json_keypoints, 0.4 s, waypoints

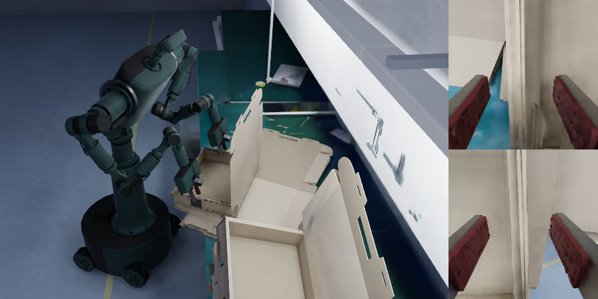R 325 -209 89, 29 1 -96, 2 -100 0, 41. L 317 150 89, 23 1 -97, 1 -100 0, 41. Camera 910 -1477 1277, -28 78 -56, 94 34 0
{"right": {"points": [290.1, -210.2, 203.9, 324.2, -178.7, 89.1, 325.4, -240.0, 89.0]}, "left": {"points": [289.6, 149.1, 205.9, 317.6, 119.3, 89.0, 317.1, 180.5, 89.3]}}

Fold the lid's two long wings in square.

{"right": {"points": [298.6, -225.3, 225.2, 333.3, -186.1, 113.0, 333.8, -246.4, 108.5]}, "left": {"points": [296.7, 163.3, 228.2, 326.3, 125.0, 114.2, 325.2, 186.6, 109.9]}}
